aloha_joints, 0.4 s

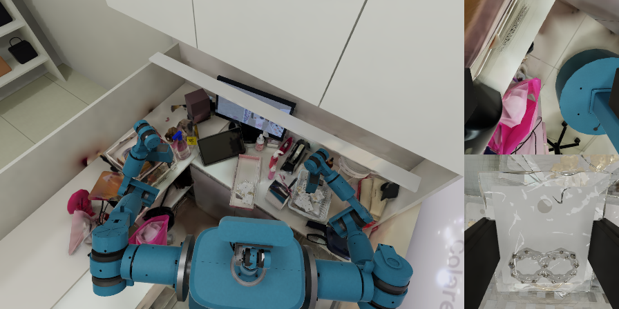R joints 146 -80 38 76 48 -112 -30, 497 -339 66, -5 -8 -100, -97 23 3, 47. L joints -132 -79 114 -114 -42 141 -46, 470 405 230, 4 -3 -100, -2 -100 3, 72. Camera -110 48 1288, 53 2 -85, 8 -100 2
[-2.300, -1.377, 1.982, -1.994, -0.731, 2.463, -0.802, 1.00, 2.555, -1.390, 0.666, 1.331, 0.830, -1.961, -0.521, 0.66]

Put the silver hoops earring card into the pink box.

[-2.300, -1.377, 1.982, -1.994, -0.731, 2.463, -0.802, 1.00, 2.557, -1.398, 0.688, 1.338, 0.831, -1.978, -0.523, 0.61]
